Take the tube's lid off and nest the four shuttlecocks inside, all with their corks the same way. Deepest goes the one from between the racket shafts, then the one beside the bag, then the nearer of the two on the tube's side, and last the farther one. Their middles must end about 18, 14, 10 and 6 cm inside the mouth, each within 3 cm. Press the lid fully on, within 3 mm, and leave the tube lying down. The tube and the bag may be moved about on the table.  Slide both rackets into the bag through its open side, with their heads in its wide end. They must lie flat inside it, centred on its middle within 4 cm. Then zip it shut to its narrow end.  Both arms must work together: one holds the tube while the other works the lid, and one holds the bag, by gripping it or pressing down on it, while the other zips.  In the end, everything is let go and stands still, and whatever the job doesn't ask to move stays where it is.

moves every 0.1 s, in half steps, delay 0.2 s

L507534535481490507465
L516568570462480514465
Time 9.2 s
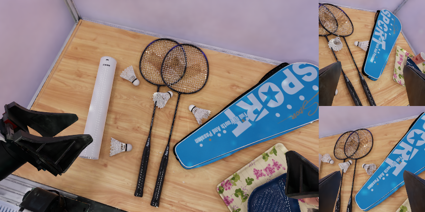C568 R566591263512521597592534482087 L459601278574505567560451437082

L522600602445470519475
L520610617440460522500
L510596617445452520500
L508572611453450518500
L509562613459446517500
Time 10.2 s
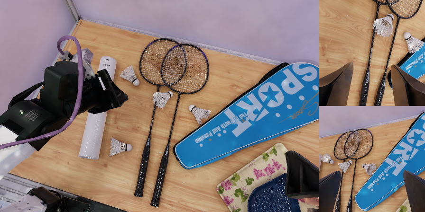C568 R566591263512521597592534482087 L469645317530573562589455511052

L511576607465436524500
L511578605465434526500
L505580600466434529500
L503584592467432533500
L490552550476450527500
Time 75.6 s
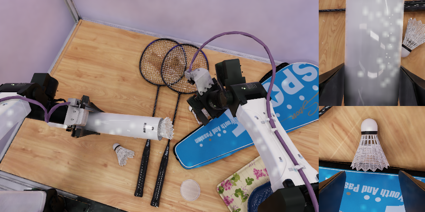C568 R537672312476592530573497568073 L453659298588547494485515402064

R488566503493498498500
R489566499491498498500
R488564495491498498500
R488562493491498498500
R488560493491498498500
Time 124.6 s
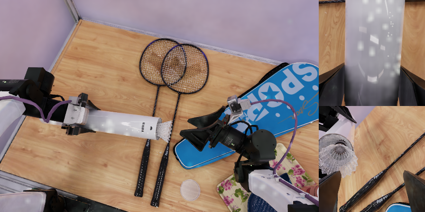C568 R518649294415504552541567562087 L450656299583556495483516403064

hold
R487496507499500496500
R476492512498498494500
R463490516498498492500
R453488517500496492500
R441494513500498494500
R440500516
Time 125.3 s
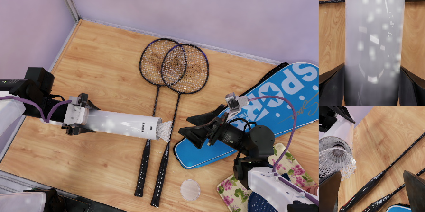C568 R514648295414507550541567562087 L450656299583556495483516403064

R441506518
R441512520501506496500
R441516520501506496500
R441512520501506498500
R440510522503506497500
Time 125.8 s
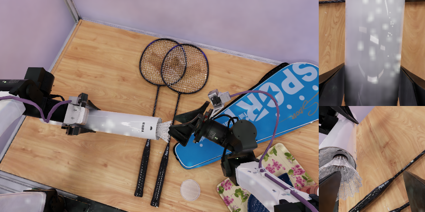C568 R505650297413508549541567562087 L450656299583556495483516403064

R442508521503506497500
R445504520503506497500
R449504519504506499500
R455504518503506497500
R460506514501506498500
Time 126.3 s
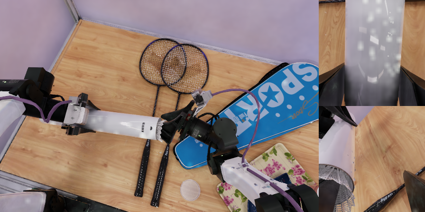C568 R494652299413509549541567562087 L450656299582556495483516403064

R471498508
R480496501
R505488497503506495500
R524484490502506493500
R544480486501510489500
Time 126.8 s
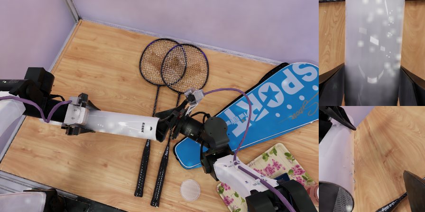C568 R491653300414509550542567561087 L450657298582557495483516403064

R554478484503510489500
R549476489505510488500
R542482493505508488500
R533490493503508489500
R531494492503508489500
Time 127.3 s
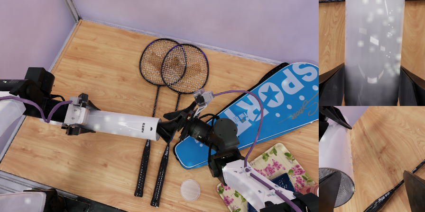C568 R499651299417513554548565559087 L450657298582557495483516403064

R523492494504506491500
R521490494506506490500
R520488497506506490500
R524486496506508490500
R526486497506508490500
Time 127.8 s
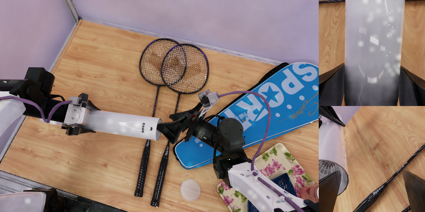C568 R502652299419517556553563557087 L450656298582556495483516403064

R526488497506510490500
R520488499504508493500
R516490498505506495500
R512488497505504495500
R510490497505504497500
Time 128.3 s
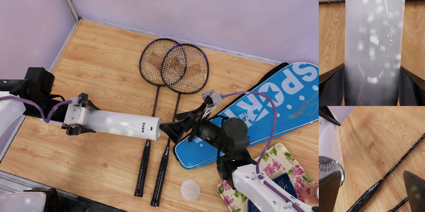C568 R505652299421519558556561556087 L450656298583556495483516403064

R509488496503504497500
R507488496503504497500
R505486497503504497500
R504488499
R502496499
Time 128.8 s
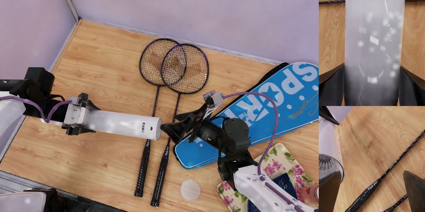C568 R506651299422519559557560556087 L450656299583556495483516403064

R500504500
R500508500
R498504501
hold
R498504501
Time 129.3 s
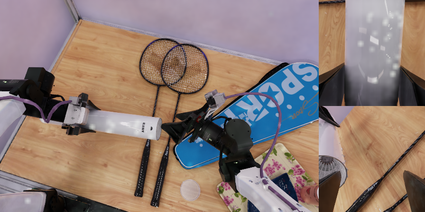C568 R507650299423519560558559556087 L450656299583556495483516403064

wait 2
R497504503
R497508503501498502500
R491510504
R487510505
R486510508
R485506512
R477502514
R471502516
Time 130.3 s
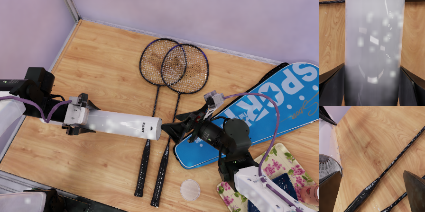C568 R507653299423520560558560555087 L450656299583556495483516403064

R463502516
R454502514 L501500496
R448498514 L505498495
R448496514 L507498494
R457494517 L505498495
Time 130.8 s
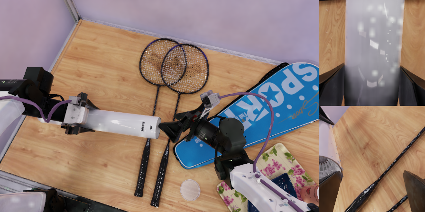C568 R502655300422521560558559555087 L450657299582557496484517403064

R459494519 L503500495
R459496517
R457498517
R465496515
R474494513
